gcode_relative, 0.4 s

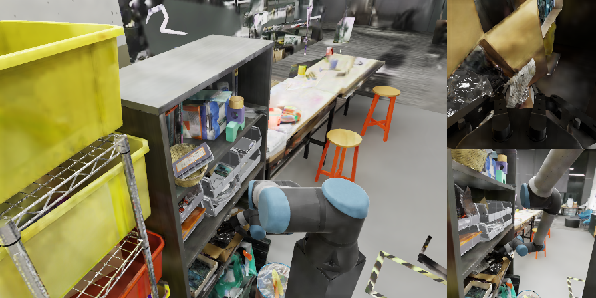R 687 21 -582, 39 74 -55, 0 60 80, 40. Camera -353 534 721, 74 -39 -54, -47 -88 0

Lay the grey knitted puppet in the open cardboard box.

G91 G1 X-13.3 Y-24.5 Z19.2 A0.0 B0.0 C0.0 S40.5
